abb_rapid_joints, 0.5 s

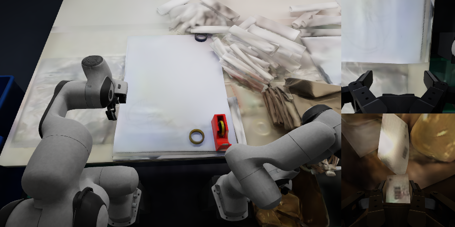R joints -66 53 -9 -153 2 192 1, 7 -529 -184, -20 18 -96, -84 48 26, 38. L joints 0 -40 -1 -153 0 113 45, 334 278 301, 0 2 -100, -100 2 0, 85. Camera -148 31 1096, 49 -2 -87, -5 -100 -1
T_ROB_R: MoveAbsJ [-65.8,53.3,-9.0,-152.7,2.2,192.3,0.6], vmax, fine, tool0;
T_ROB_R: g_MoveTo 38.3;
T_ROB_L: MoveAbsJ [0.1,-39.7,-1.0,-153.1,0.5,113.2,45.2], vmax, fine, tool0;
T_ROB_L: g_MoveTo 84.9;

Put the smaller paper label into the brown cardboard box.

T_ROB_R: MoveAbsJ [-64.7,50.3,-9.4,-154.5,2.5,191.4,0.8], vmax, fine, tool0;
T_ROB_R: g_MoveTo 52.2;
